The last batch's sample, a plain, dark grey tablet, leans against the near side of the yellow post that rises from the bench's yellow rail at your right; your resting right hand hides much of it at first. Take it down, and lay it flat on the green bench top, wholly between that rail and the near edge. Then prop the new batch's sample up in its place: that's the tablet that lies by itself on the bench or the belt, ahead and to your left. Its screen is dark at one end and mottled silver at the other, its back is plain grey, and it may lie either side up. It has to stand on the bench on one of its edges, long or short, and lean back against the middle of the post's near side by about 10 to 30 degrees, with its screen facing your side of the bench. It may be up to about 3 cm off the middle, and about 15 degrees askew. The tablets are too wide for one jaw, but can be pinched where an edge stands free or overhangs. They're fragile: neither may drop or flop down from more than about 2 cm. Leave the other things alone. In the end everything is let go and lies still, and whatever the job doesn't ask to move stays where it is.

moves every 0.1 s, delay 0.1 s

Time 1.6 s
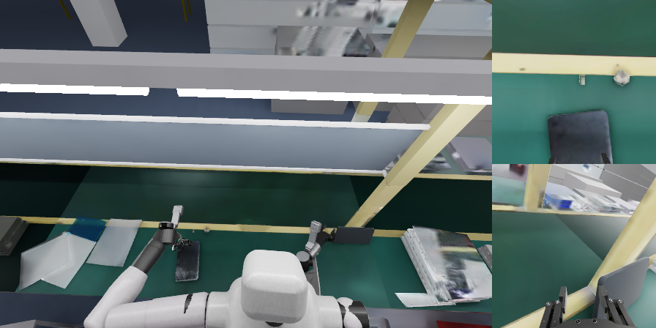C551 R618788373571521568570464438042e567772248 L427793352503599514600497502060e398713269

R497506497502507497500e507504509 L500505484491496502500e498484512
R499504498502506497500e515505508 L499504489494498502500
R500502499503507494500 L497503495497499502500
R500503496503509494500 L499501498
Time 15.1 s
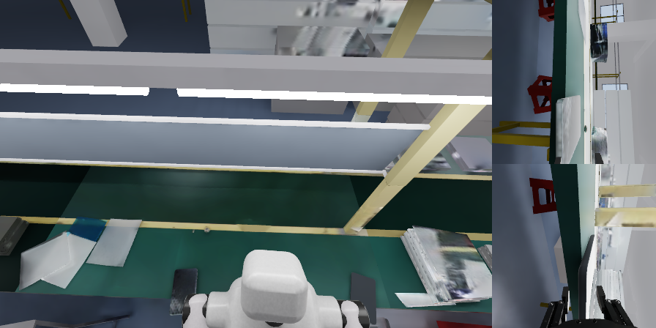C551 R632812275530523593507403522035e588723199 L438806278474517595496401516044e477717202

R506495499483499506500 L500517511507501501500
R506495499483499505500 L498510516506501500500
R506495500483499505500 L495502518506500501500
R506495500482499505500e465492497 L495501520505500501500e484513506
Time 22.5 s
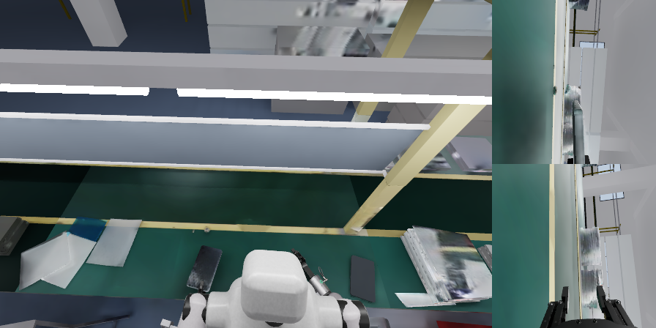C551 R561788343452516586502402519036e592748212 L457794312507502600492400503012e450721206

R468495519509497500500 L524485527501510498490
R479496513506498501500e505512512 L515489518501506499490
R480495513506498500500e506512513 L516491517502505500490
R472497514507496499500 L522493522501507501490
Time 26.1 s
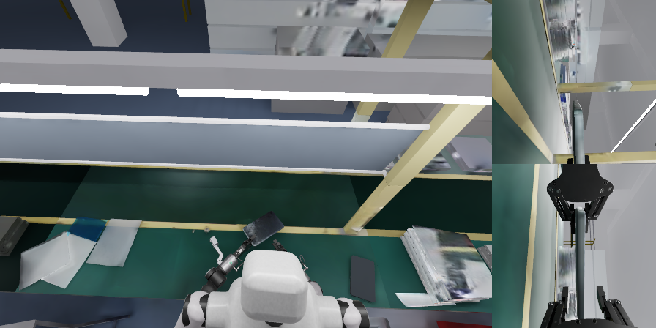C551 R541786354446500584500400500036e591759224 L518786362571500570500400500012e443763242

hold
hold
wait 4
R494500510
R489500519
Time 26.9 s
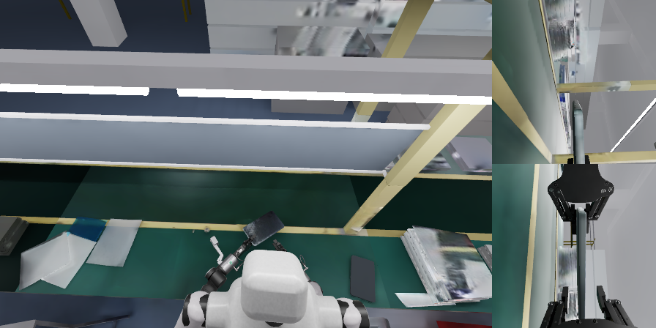C551 R540787354446501584500400501036e591760224 L519786362571499570499400500012e443763242

R489498518
R491498515
R492499513
R493498512e504506511
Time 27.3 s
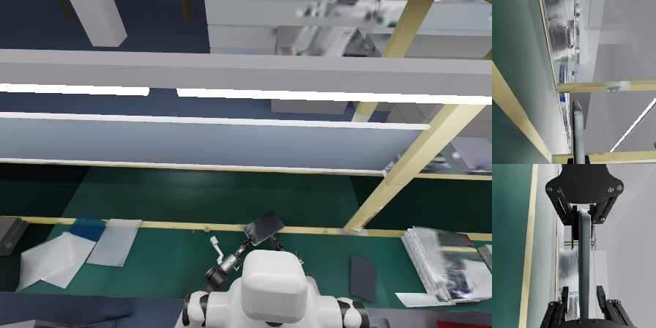C551 R536787361446501584500400501036e589764229 L519786362571499570499400500012e443763242

R495499508e507504509
R495500506
R496500506
R497499506
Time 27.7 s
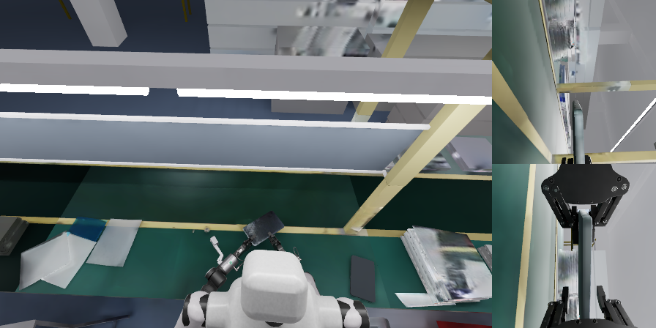C551 R534787364446500584500400500036e590766233 L519786362571499570499400500012e443763242

R496499506
R496499506
R497499506e505502506
R498499503e506501504
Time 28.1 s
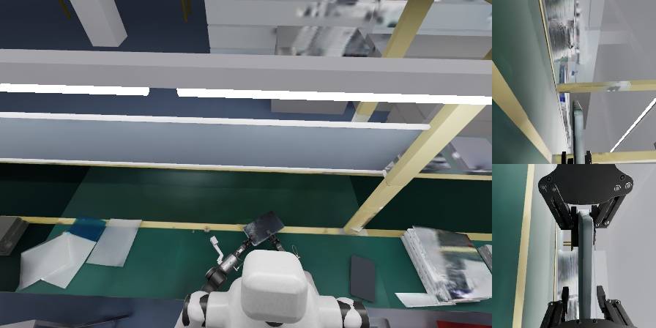C551 R533786367447500585500400500036e589767235 L519786362571499570499400500012e443763242

hold
hold
hold
hold
R500500500500501500464
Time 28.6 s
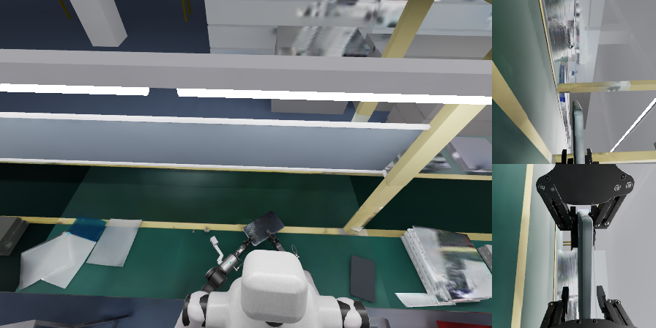C551 R533786367446500584500400500036e590767236 L519786362571499570499400500012e443763242

R500500500500501500464
R499500500500500500478
R500500500500500500489
R500500500500500500488
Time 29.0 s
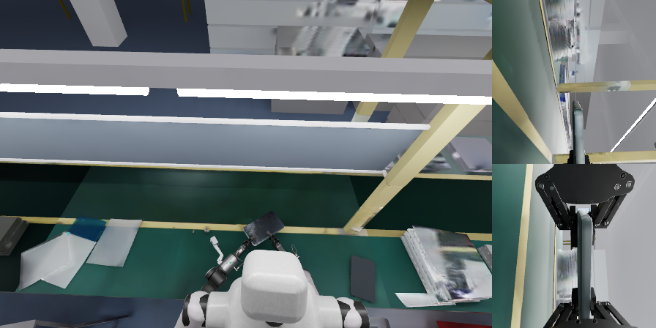C551 R533786367447500585500400500012e590767236 L519786362571499570499400500012e443763243

R500500500500500500488
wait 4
L500500500500500500534
L500500500500500500533
L500501500500500501526
R500498501 L500503500499500501508
R500498501 L500503500
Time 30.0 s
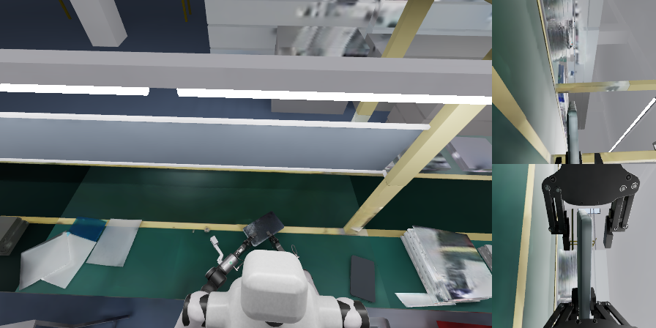C551 R533787367447501585499400501012e590767236 L519785362571499570499400499044e443763242

R500498500
R500498500
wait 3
L489500489
L478500479
L479503479
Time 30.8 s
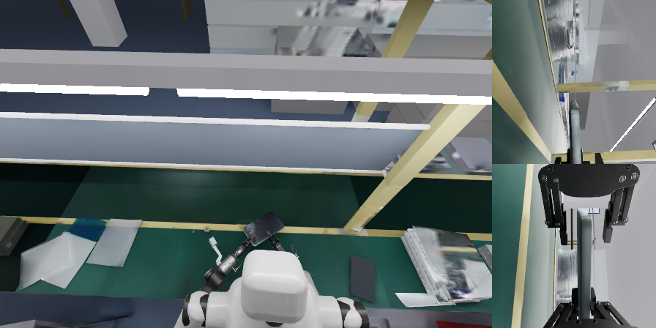C551 R533786367447500585500400500012e590767235 L515785358571499570499400499044e441760240

R510499490501502502490 L479502478
R521497480501503503490 L476500476
R521502479499503502490e513486480 L479502479
R525498489501507505490 L490502489
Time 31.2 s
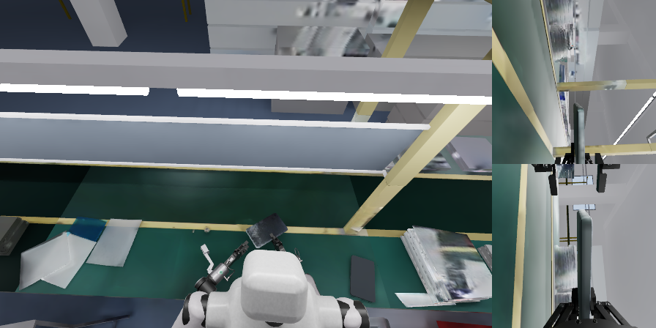C551 R538785362449497586503400499012e591764231 L507786350571499570499400500044e436753234

R532494496503512509490 L498501496
R536494499503514511490
R535495498502514512490
R536494498503514511490
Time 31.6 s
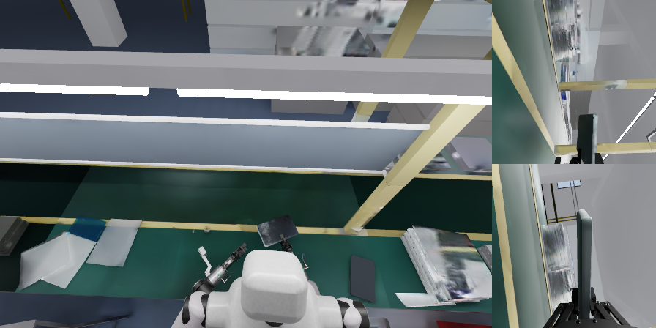C551 R550781361465487593517402492012e590761226 L505786349571500570500400500044e435751232

R535494498503514511490e496497495
R535496498503514511490e500498497
R531496497503512511490
R532497497503513511490
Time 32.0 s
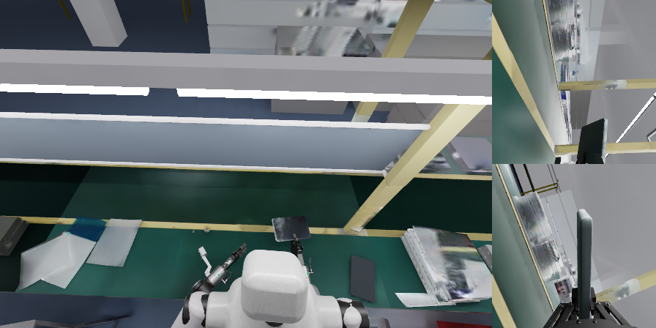C551 R566777360489478597531407482012e587760224 L505786349571500570500400500044e435751232

R534497498504514511490
R534498497504514511490e500503503
R534498497504514511490e506503505
R528498498504512510490
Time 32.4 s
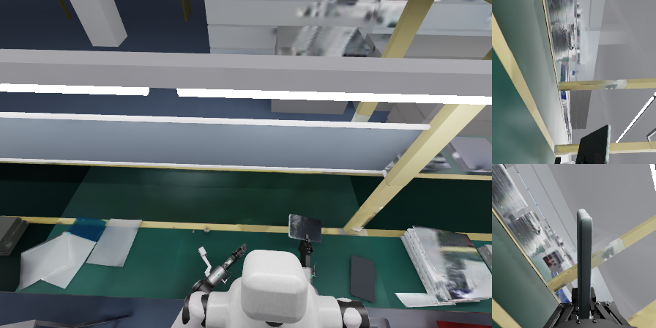C551 R581775359514472595542415469012e582761224 L505786349571500570500400500044e435751232

R529498498504512510490
R532499497505513510490e499506508
R533500496505514510490e505507511
R528500498505512510490
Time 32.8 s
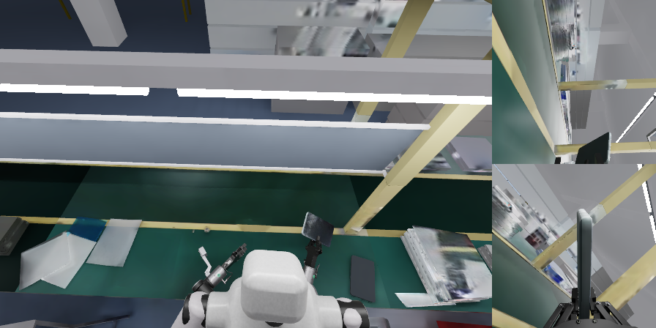C551 R595775357538471588547425454012e581763226 L505786349571500570500400500044e435751232

R529500498505513510490
R531501498505514510490e499509515
R531501498506514510490e505510516
R527500501506512509490
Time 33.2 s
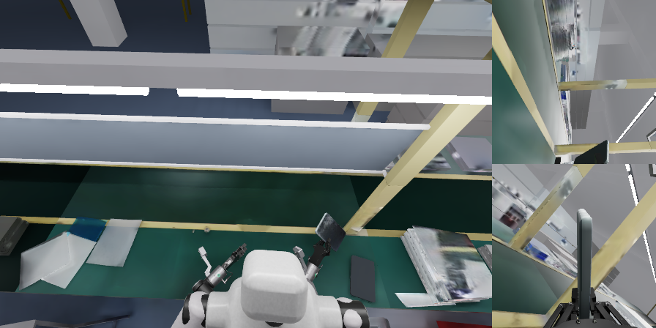C551 R608776355560473575547436439012e578766231 L505786349571500570500400500044e435751232

R528501500505513510490
R530502498505514510490e497509519
R530503498506514510490e502510521
R527502501506513509490
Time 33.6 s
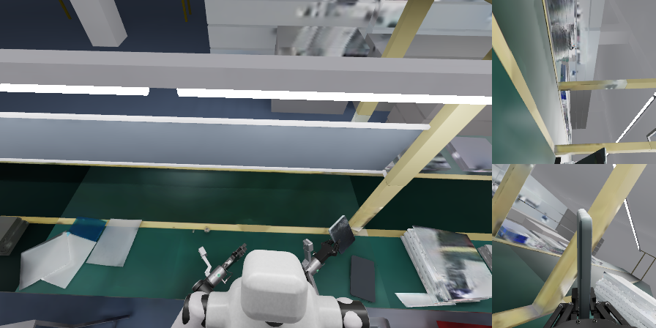C551 R621777354578479559543449426012e576769238 L505786349571500570500400500044e435751232

R528503500505514509490
R529504499505515509490
R530504499506515510490e499508528
R528504501506514509490e503508529
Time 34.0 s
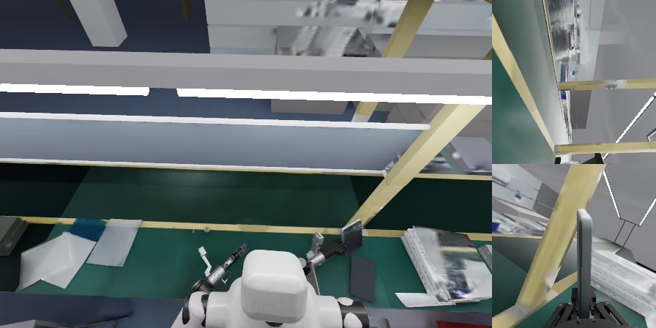C551 R633780352591489539532460414012e572772248 L505786349571500570500400500044e435751232

R526501504505512507490
R522504506504511506490
R518505507503510505490
R513506511502508503490
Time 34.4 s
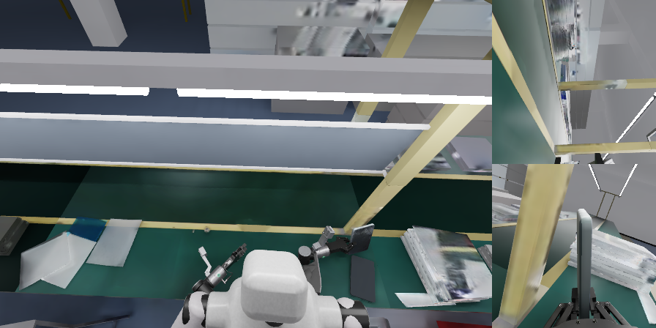C551 R642783353598498522520468407012e571775259 L505786349571500570500400500044e435751232

R510506514501507501490
R507507516500506501490
R504506515500504500490
R503504513500503500490
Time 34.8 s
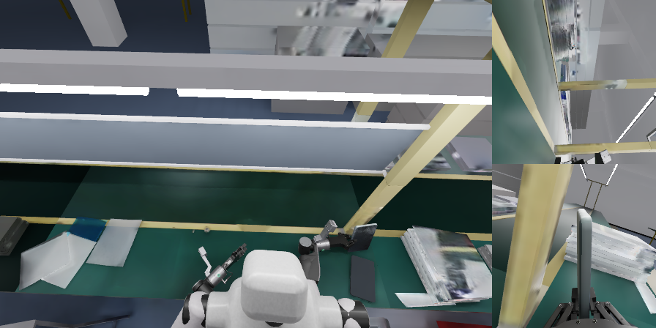C551 R646786358599500512511469406012e570775271 L505786349571500570500400500044e435751232

R503504509
R502503508499502499490
R502504506
R502502507
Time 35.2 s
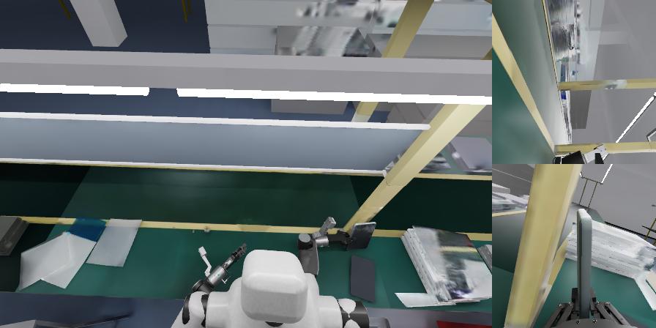C551 R646788361600500508508468406012e570775277 L505786349571500570500400500044e435751232

R502503504500501499490
R503504503
R503502503
R502500502
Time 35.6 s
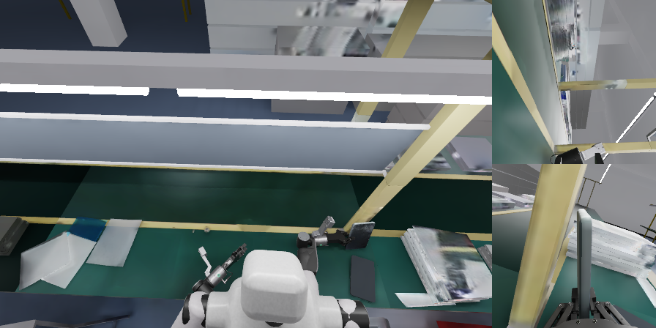C551 R646790362600500507507468406012e570774279 L505786349571500570500400500044e435751232

R502499501
R502498501
R502498501
R502498501
R502499501
